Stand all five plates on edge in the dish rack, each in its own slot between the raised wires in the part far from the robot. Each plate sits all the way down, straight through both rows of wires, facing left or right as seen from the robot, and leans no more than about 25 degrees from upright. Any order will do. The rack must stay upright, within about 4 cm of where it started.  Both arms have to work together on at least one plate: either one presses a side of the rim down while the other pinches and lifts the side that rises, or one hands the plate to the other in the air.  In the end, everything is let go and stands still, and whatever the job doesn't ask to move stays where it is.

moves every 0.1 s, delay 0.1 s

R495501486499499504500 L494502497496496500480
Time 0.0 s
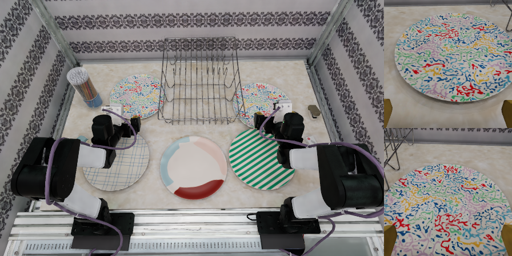C560 R574688377501539592600497500093 L429693378506544590600500493093

R489502472497499509500 L489503495493493500480
R485503460496499513500 L484503493490489500489
R485499469498499512500 L484496496493490500500
R477501472496498513492 L482493498493488501480
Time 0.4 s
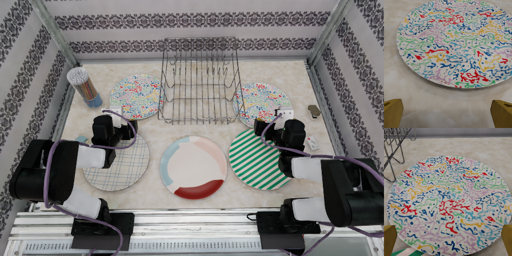C560 R572689369499541591600503500093 L427697375503551586600500497074

R470506472493497515492 L480494496492487501480
R464507467492497516495 L477495494490485501489
R474507474493499513500 L480495495492488501500
R475509477491501512500 L480495494492488501482
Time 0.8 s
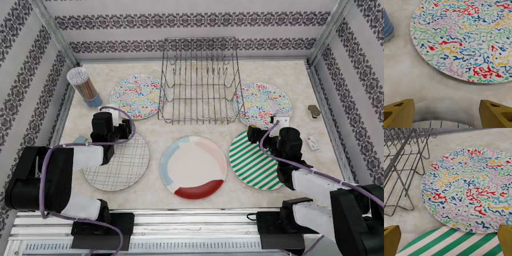C560 R560688360485542589598518508086 L423697374494560580600501507053

R474510479490503512500 L480496493491488501483
R467508478490503513500 L479494492491487501491
R477505484492505511500 L482492495494489501500
R478503487493506510493 L482492493494489501485
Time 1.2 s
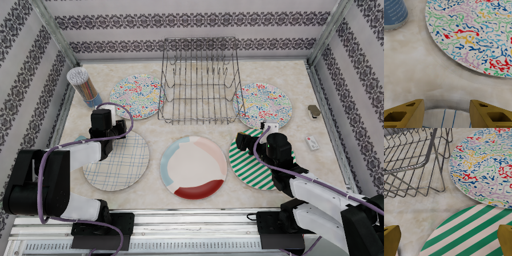C560 R549690353477548584595528510085 L419698372488567574599502514037

R475499490493507511493 L483493492493489501486
R466495489494505512500 L482491492493488501493
R475492495495506510500 L484490495495490501500
R475493496495507510495 L484490494495490501487
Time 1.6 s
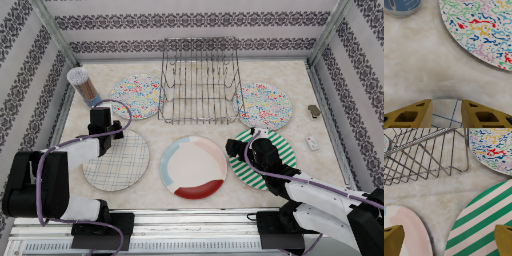C560 R538692348471553579592538509079 L416698369483573567598504521023

R472493494494508511495 L484492493494490501487
R464493491493506512500 L483491493494490502493
R473492495495507510500 L485491494495491502500
R474492495495508510500 L486492494495491502500
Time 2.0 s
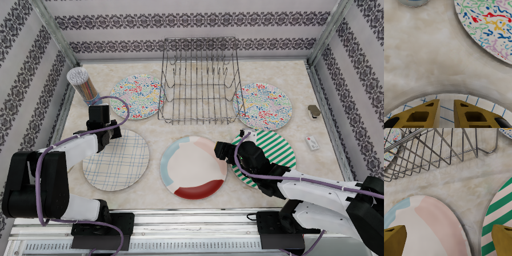C560 R527692344465556575588547506075 L414698367479577560596506527010

R471493493494508510500 L486493493494491502500
R463492490493507511500 L485494493494491501500
R472491494495507509500 L486495494495492502500
R473491494495508509493 L486497493494492502500
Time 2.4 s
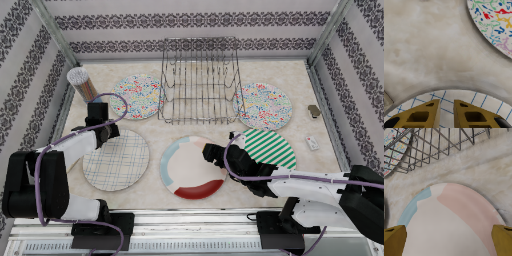C560 R515691340460558571583556501075 L412698366476580555595507532009

R472492492494508509493 L487499493493492502500
R464492489493506510500 L486499493492491501500
R472492492495506509500 L487500494493492502500
R473491492495507509500 L487502492492492502500
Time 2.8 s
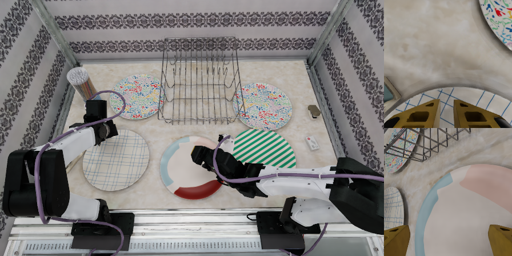C560 R504690336456559567577563496069 L410697365474583550593508536009

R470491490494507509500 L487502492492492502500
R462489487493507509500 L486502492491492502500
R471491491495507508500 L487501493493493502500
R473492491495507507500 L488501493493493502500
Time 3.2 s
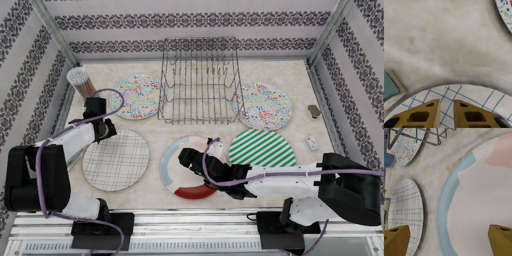C560 R493688331451559564571570490069 L408698364472586544591510539009

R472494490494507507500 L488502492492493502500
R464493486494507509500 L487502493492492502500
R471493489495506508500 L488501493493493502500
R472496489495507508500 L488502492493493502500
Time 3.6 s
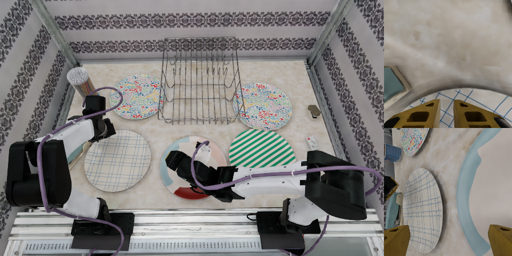C560 R482687326447559560564575483069 L407699363471588538590512542009

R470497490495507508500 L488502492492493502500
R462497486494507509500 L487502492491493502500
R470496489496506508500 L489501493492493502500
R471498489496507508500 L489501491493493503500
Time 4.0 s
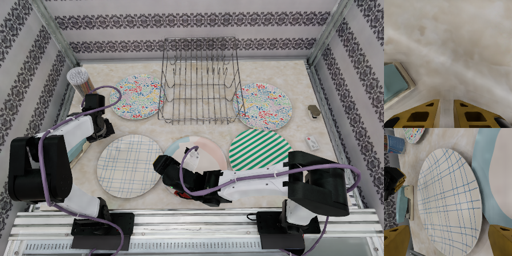C560 R471687321443559557557578476069 L405700362470590532588513545009

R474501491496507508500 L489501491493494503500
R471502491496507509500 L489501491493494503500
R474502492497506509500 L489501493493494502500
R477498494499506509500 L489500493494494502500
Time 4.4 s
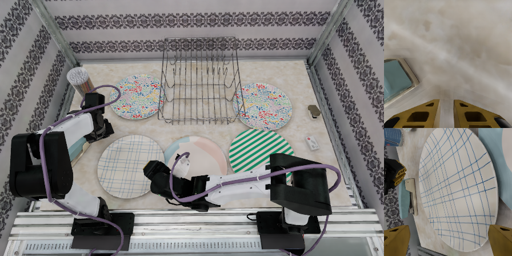C560 R462691317441560555552580469069 L404701361469591527587515548009

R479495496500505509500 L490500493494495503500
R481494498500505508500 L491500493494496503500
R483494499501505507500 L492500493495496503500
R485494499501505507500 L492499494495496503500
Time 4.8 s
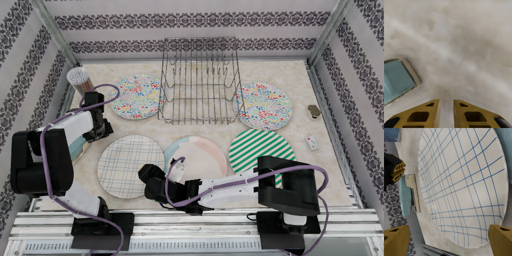C560 R458692315440559554548581466069 L403702361468591525586516549009

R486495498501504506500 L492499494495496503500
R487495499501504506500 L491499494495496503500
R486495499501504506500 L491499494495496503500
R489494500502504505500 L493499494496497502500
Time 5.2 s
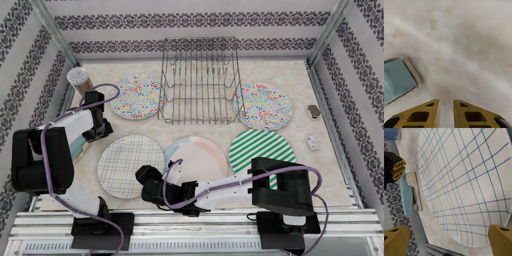C560 R456693314438558554545582464069 L403702361467592523585518550009

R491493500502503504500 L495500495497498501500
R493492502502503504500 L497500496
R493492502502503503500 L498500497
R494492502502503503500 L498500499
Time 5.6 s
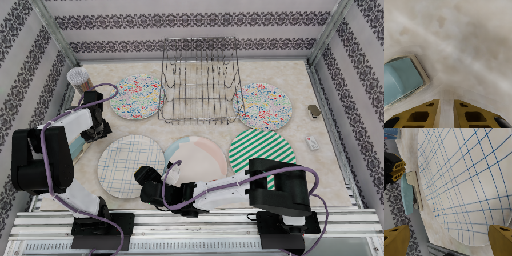C560 R455694314438557554544582464069 L401702360466592520584520551009

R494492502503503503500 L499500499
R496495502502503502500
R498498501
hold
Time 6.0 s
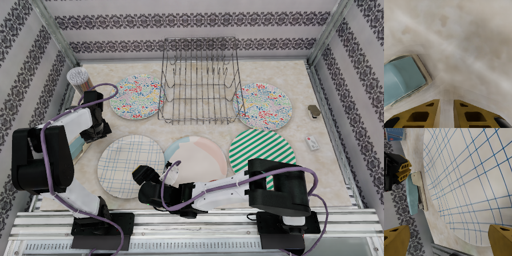C560 R453692314438555556542584464069 L401702359466592519583520551009

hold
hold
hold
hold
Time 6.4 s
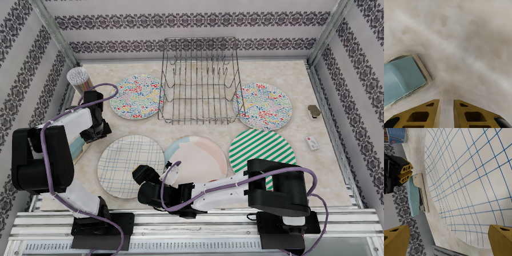C560 R453692314438554557541584464069 L401702359466592519583520551009

R510496492500500501500 L506496497499507495500
R519493485500500502500 L512494493497512490500
R520493486 L513493493498513490500
R524491488 L521490492498517487500
R523488493500501503500 L526488491499520484500
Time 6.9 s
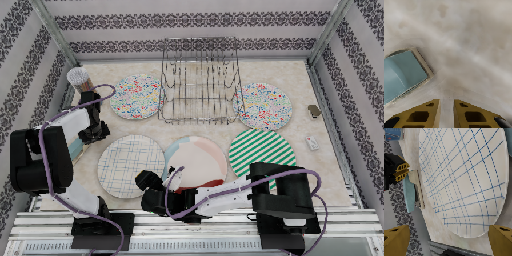C560 R456693310438555556542584464069 L402702357471594517587518546009

R521490496 L523491492499518486500
R519493496 L524495491498518486500
R516494498 L524498491498518486500
R517496497500499501500 L524499490498517486500
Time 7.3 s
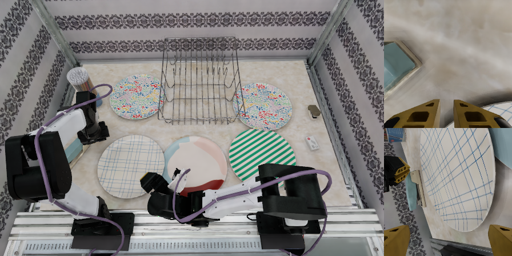C560 R460692308438554556541584464069 L405700355483597517594511534009

R515495498 L521498491499514487500
R513494498 L520498492500513488500
R511494498 L520499492500513489500
R512496498500499500500 L519500492500513489500
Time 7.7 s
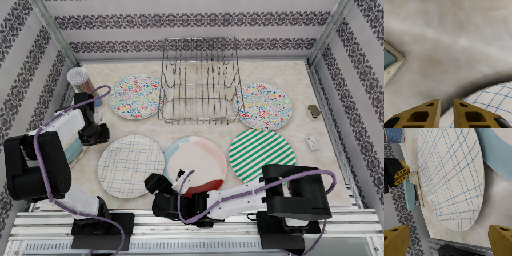C560 R463692307438554556541584464069 L409701354493599515597503524009

R513496498 L519501491500513488500
R512496498 L518501491500512489500
R511496498 L516501491500510491500
R509496499 L515501492500508492500
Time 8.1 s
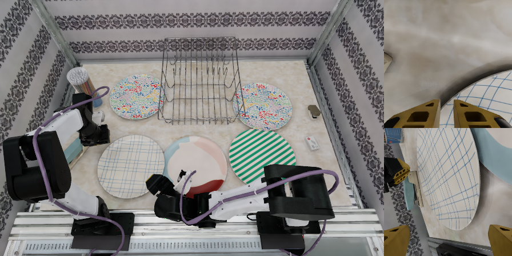C560 R464693307437554556541584465069 L410701353500599515599498516009

R509495500 L513500492500506493500
R509495500 L512500493500505494500
R507495500 L512500493500504494500
R503498500 L511500493500504495500
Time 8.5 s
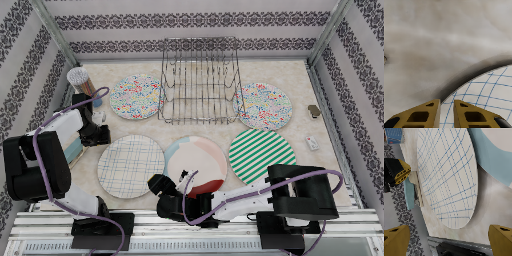C560 R466692307437554556541584465069 L411702353502599514599496514009

R502501500 L510499495501503495500
R502502500 L507498498501502497500
R501502500 L504497500
hold
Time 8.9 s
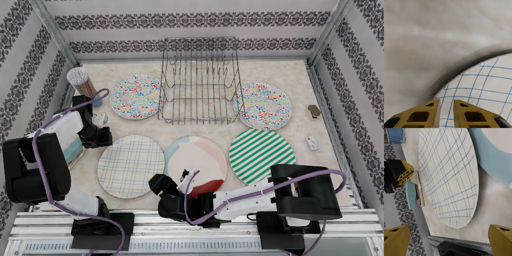C560 R467691307437554556541584465069 L414702351506599514599492511009

hold
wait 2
R496501502501499500500 L503508502
R492502504502498501500 L505515503
R489503507502498501500 L504520503
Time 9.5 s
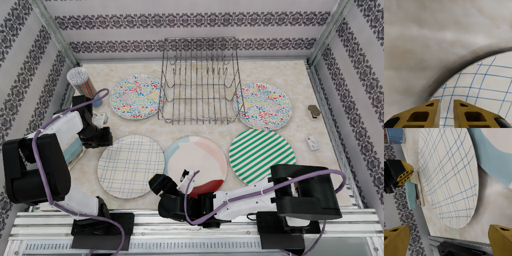C560 R467691307437554556540584465069 L414702350507599514599491511009

R486504510502498502500 L503521506
R484508510502498501500 L500522506500499501500
R483508512502498502500 L499523503498498501500
R476507514502498504500 L499521501496498501500
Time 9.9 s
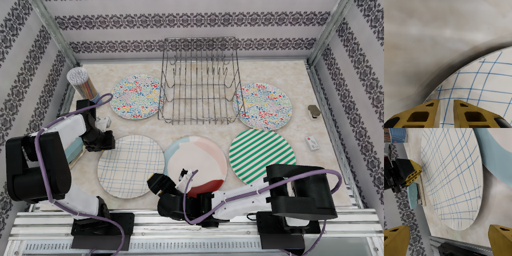C560 R465692308436552557540585467069 L415706349508599512599491510009

R470505515502497505500 L499519499496498501500
R464510520502497506487 L499515500497498501500
R462515523502497506487 L499514500497498501500
R466519523501498504472 L499514500497498501500
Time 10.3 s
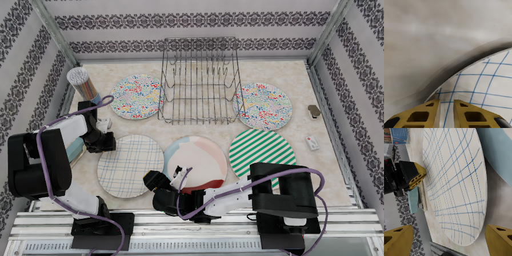C560 R459695313435549558538587469060 L416708349508599511599491510009

R471520521501498503478 L499514500497498501500
R479514514501498503470 L499513501498498501500
R486511510501498502480 L499511502
R491510506501497501479 L498504506501498501500
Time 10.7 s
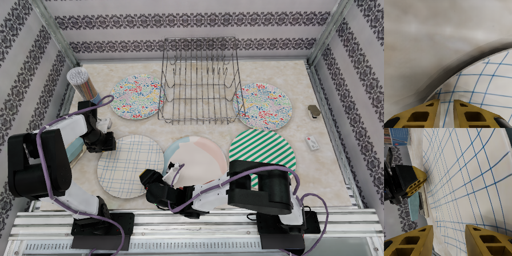C560 R453701318435547560536588470017 L416708349508599511599491510009

R491505504501497502489 L496497511503498501500
R492499503501498504491 L488487518503498501500
R494495501502498505500 L481477526504498501500
R495495501502498505500 L479475528504498501500
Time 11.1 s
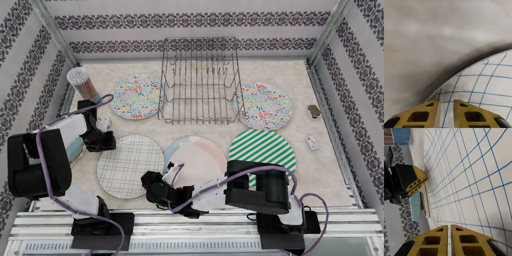C560 R452699319433544560533590471000 L414705352508599514599491510009

R503485495504499506500 L484482522502496499500
R511475490506499508500 L491491514500493497500
R513468489507500509500 L495496511499493496500
R515460484509500507500 L501498510500489495500
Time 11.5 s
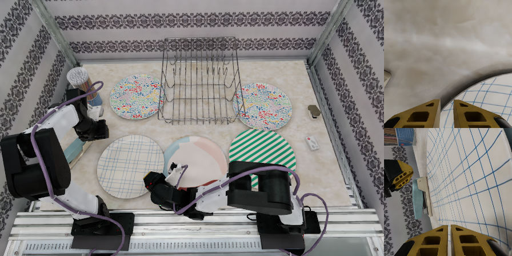C560 R456698317432541561531591473000 L410698358507598519599490512009

R519460483509501504500 L506500510502485494500
R527466481510502499500 L510502509503482493500
R522477487508503498500 L509502509503485494500
R526483491509503492500 L511501509505485495505
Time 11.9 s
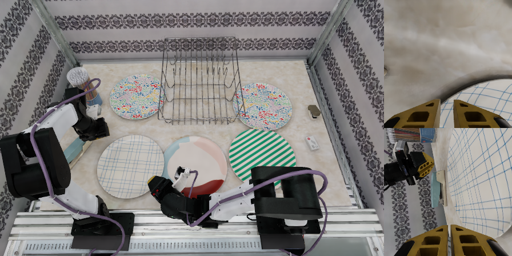C560 R461685310429532563526595480000 L412698358510598519596486524009

R532486494510504488500 L512497513508484495505
R539483492511504485500 L513495514509482495500
R531486495510503487500 L509495515509485495500
R530486502511503485500 L509495516509484495506
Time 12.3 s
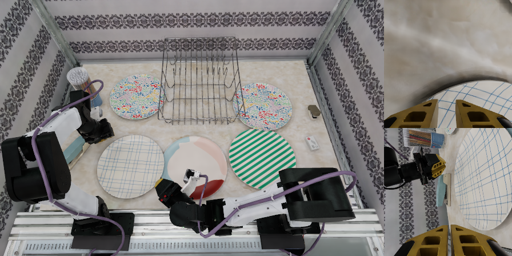C560 R469676306432530567529595487000 L416699357512597522591481536013

R532488508513504482500 L510496516509483495505
R536483510514504480500 L512495516510482494500
R528487507512503483500 L509494516509485496500
R526487512512503482500 L507494517509485496505
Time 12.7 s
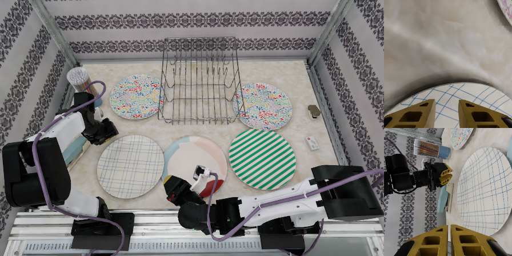C560 R477668307437529572537593495000 L419698358512595528585475547018

R524487517512504480500 L508494518510484495505
R525479522513504480500 L510495517510482495500
R520478520511504485500 L507494516509485496500
R519474525511505485500 L506493518510484496506
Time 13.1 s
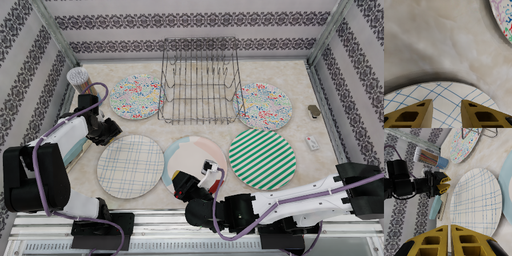C560 R484662310442530576549587503000 L423698359513593533577469556022

R519473527511506484500 L505493518510483496506
R521469531511507483500 L507494516510481496500
R518472526509506485500 L505493517509484497500
R519474526509506484500 L503493518510482498505
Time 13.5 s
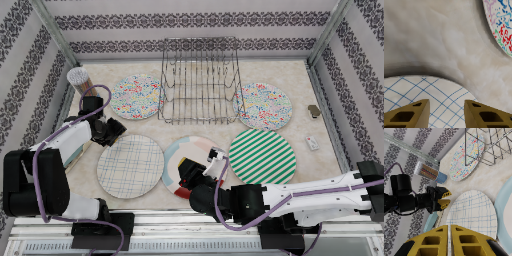C560 R490654317449529581558581507000 L427698359515591538568463564027

R520475527508506483500 L502493518510481498505
R524471532509508482500 L503494517511480497500
R520474526507507485500 L501493517510482498500
R521475526507507484500 L500492518511482498500
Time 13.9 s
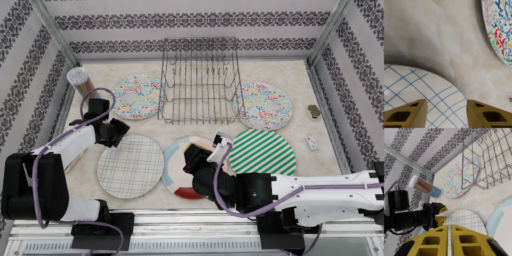C560 R495646325458528586567573509000 L430698360513590542557458571032

R522476528506507482500 L502492519511481498500
R526473533507508481500 L503492518512480497500
R522476526506507485500 L501492518511482498500
R522478526505506484500 L500491518511481497500
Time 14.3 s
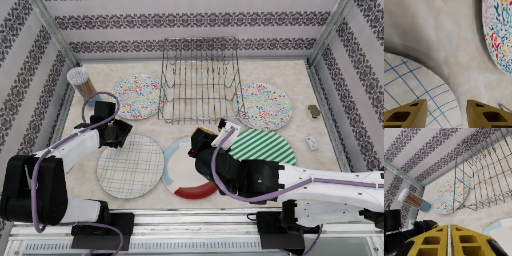C560 R502638334469528591578563507000 L433698360510587547545453576032

R523478528504507482500 L501491519512480497500
R526475534504508481500 L503492518512479496500
R526477535503508479500 L504492518513478495500
R526483535502507476500 L503492519514476495500
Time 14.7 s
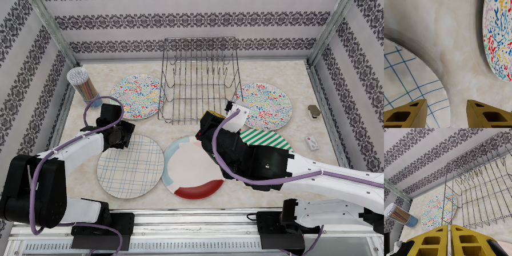C560 R509631342479527594584554503000 L436699361507586551534450580032

R521490531501505477500 L502491519513477495500
R520496533500505476500 L502491519514476495500
R520498535499505475500 L502492519514475494500
R515499531498504478500 L501495516513478495500
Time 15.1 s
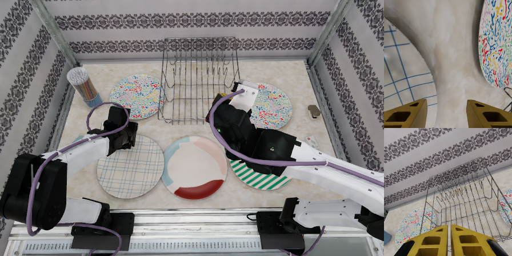C560 R520626354497527596594534494000 L440698362502581558515442580032

R515504531497503478500 L500498519512478495500
R514509531496503478500 L499500521512478495500
R513510530496503480500 L499502521511480496500
R509511527496502483500 L497502525510484497500
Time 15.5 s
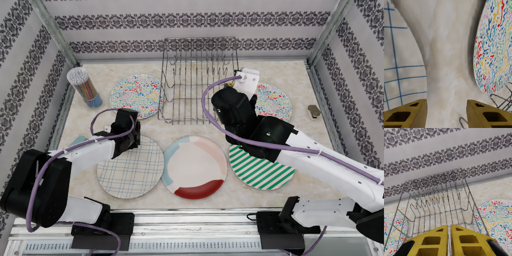C560 R526628361508528596598517487000 L441699364498578562502438578032

R505510523498501487500 L495501528509487499500
R504508522499500490500 L494501529508490500500
R500506517499499494500 L496495527508492500500
R499509515499499495500 L497491530509494500500
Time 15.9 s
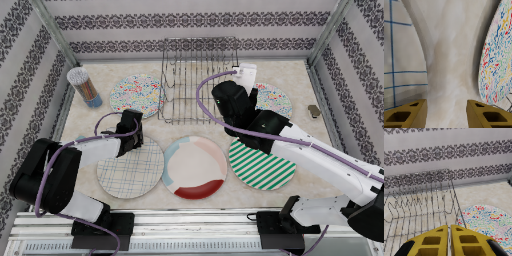C560 R530631366516529594598503483000 L442703366494578562495438578032

R497513513498499495500 L495491530509494500500
R498515514498500495500 L494494530508494500500
R498516513497500495500 L494495528508495501500
R499515513498500496500 L495495527508495501500
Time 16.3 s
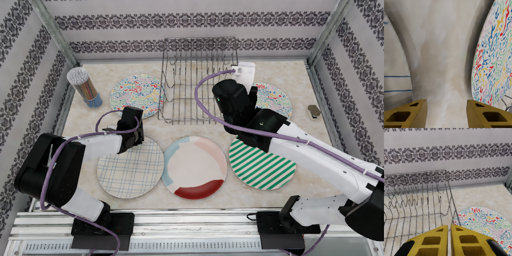C560 R531632368518529594598498482000 L441703370494578563494437577032

R500514513498500496500 L496494527507496501500
R501514513498501496500 L495494527507496501500
R499512512498500497500 L495494525507496501500
R498510510 L496494521507497501500
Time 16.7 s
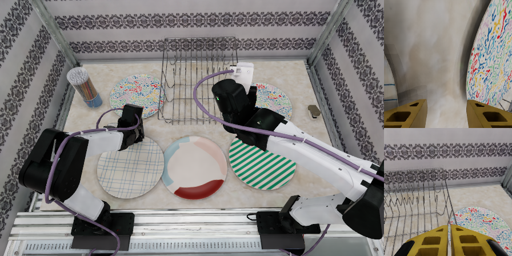C560 R532634370520529594598494481000 L441704373493577564492436577032

R498509508 L497494518506498501500
R498508508 L497494518506498501500
R498508508 L497494518506497501500
R497507506 L498494517506498501500
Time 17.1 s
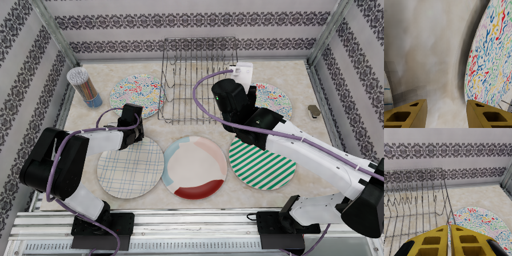C560 R532635371520529593598493481000 L441704374493577564492436576032

R496505504 L498494515506498501500
R497502502 L497494510505498501500
L497496506503498501500
L497498503
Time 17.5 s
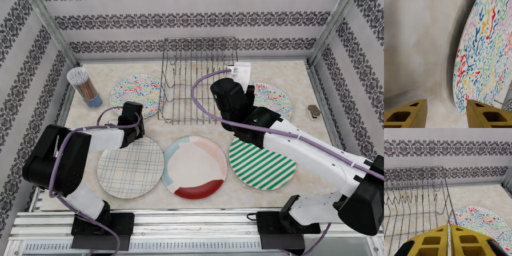C560 R532636372520530593598493482000 L441703377493574567491433573032

L498500501
hold
hold
hold
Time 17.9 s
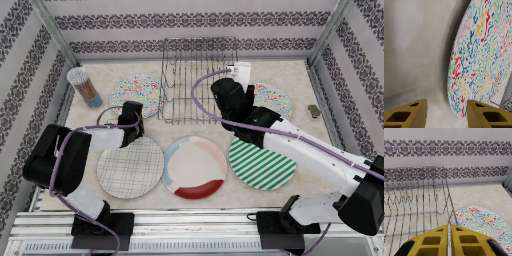C560 R532636372519530593598493482000 L440702378491573568491432572032

hold
R491510491498499505514 L501503506
R482519483496497511510 L502506513501501500500
R478524479494496514507 L502507517
R473529473492495516509 L501508517501502500500
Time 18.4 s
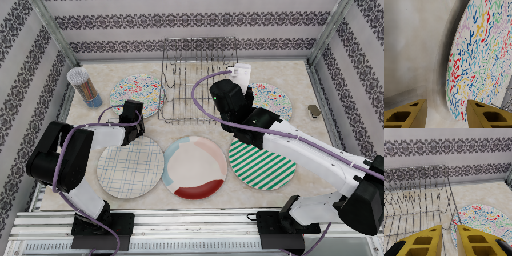C560 R530638371517532593598498482011 L440704380491573567491432573032

R473531471490495518510 L501507517500502500500
R476530471490496517506 L501506516499502499500
R475531470490496517511 L501504520498503499500
R475531468490496518511 L501504523498503499500
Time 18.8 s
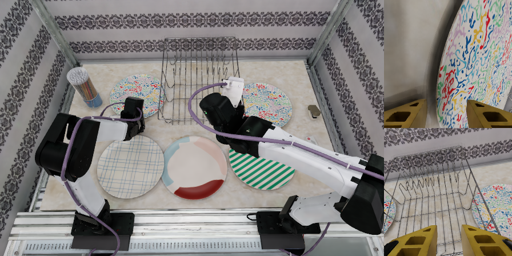C560 R521646364506540592598513488021 L439706386489573567492432573032

R476529469490497517506 L502504521497504498500
R476528469490497517511 L502505524497504498500
R475527468489497518511 L501505527496504498500
R476527469489497517506 L501506529496503498500
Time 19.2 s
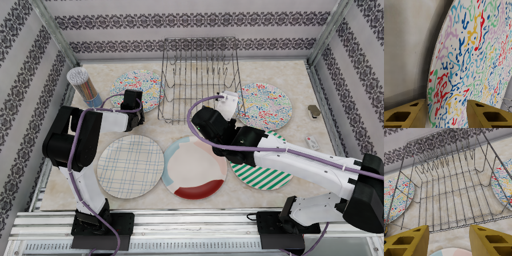C560 R512655355493548588595531491039 L438706397489572568492431572032

R474527468489498517511 L500505530496503498500
R473528468489498517511 L500506530495504499500
R474527469490498516506 L500506528495504499500
R475525470491499517509 L500505530497503498500
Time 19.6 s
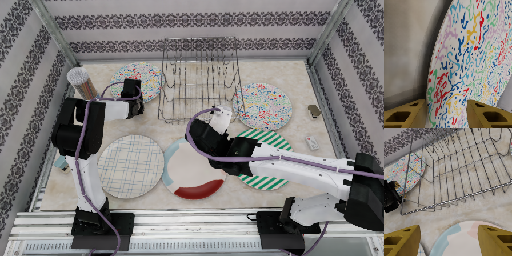C560 R505662347483554583590543491050 L436706408489572569492431571032

R474520472491500518509 L500504531498502498500
R475516475492500517505 L501503528499502498500
R474517474492500517507 L501501527502502498500
R474518473492499517507 L501499527505502498500
